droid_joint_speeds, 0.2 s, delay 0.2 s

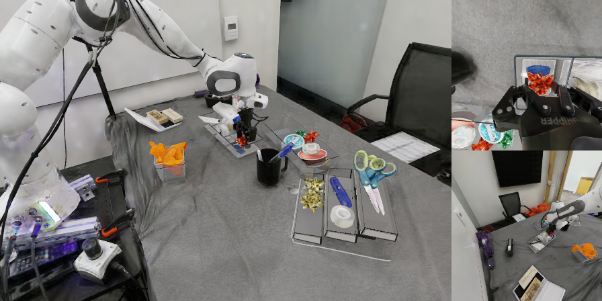R joints 31 54 -31 -91 35 133 -19, 674 53 29, -4 0 -100, -4 100 0, 56. Camera 246 -732 618, 33 75 -57, 89 -44 -7

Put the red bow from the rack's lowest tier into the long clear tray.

[0.00, -0.01, 0.01, -0.02, -0.01, 0.02, 0.00, 0.81]
